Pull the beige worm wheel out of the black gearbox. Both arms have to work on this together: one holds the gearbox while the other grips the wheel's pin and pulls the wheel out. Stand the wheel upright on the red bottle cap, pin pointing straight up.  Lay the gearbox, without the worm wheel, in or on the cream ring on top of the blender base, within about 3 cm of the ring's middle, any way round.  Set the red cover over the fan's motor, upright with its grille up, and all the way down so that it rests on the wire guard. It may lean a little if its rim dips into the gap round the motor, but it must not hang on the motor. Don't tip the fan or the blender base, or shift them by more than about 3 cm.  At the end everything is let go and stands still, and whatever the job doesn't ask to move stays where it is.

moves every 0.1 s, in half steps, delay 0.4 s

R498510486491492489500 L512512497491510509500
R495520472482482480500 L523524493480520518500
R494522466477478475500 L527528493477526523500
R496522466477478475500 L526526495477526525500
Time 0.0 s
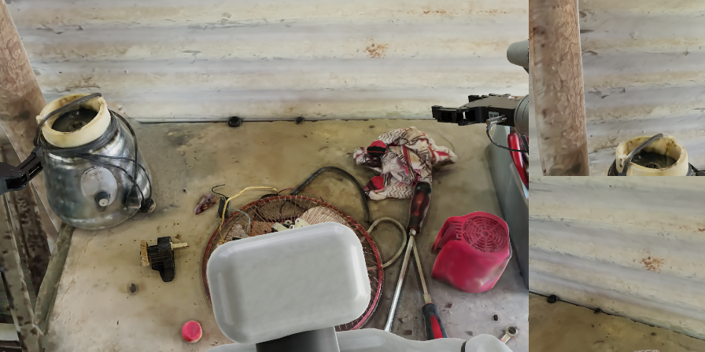C549 R573640411466557575592504539062e612638322 L416639389513527595599501486062e425656279

R496520468477478475500 L525526493477524525500
R496520468477478475500 L525526493477524525500
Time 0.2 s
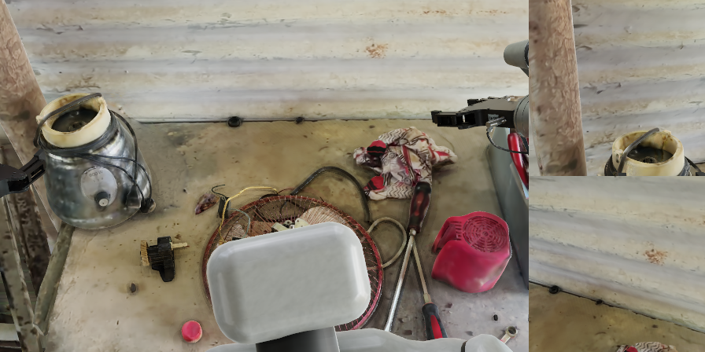C549 R573643408465564569589500545062e614634324 L419642388518534592598505479062e421653279

R494518468479478474500 L525526493477524523500
R494518468479478474500 L525524493479526523500
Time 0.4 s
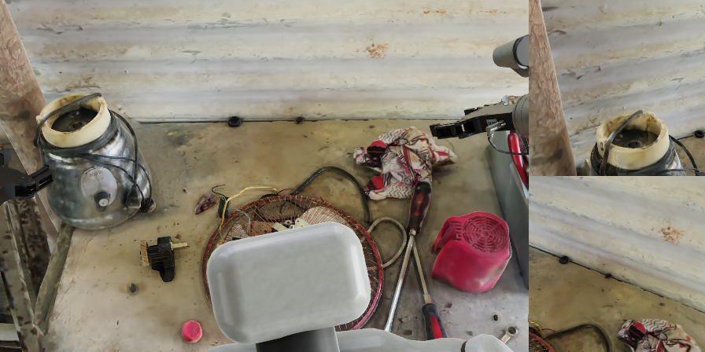C549 R572646404467573560586497552062e616628328 L422645387523543587595510470062e415649281

R496518468477478477500 L525524493479526523500
R496518468477478477500e495442527 L523524493477524523500
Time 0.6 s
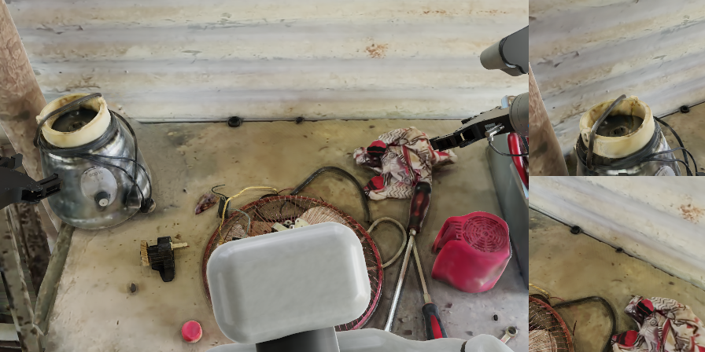C549 R572648402468579553582495557062e616624330 L424648387526550583592514463062e411646284

R494518466479478474500e495440525 L524524495477526525500
R496516470479478474500 L524522495479526525500
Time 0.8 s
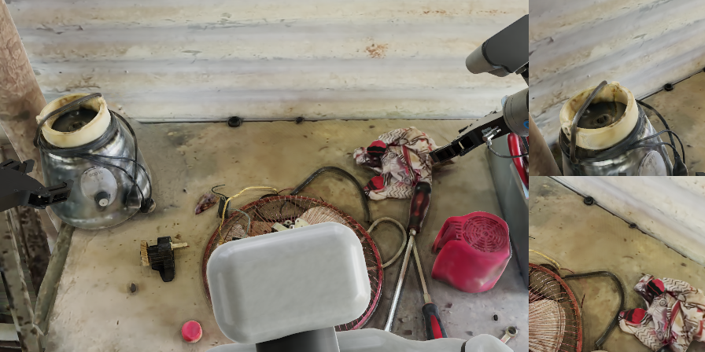C549 R571650398472585544577492564062e616619334 L427651386528559576587518454062e406641287

R494516470479478476500 L526522495479524523500
R492518469479478476500 L526522495479524523500
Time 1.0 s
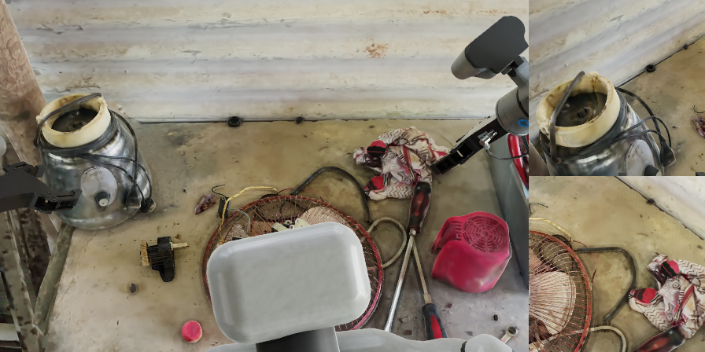C549 R571653394476591534571492570062e615615338 L429654385530567568581520445062e403636292

R492520467477478477500e470454532 L526522495479526523500
R490520467477478477500e467452530 L526522497479526523500
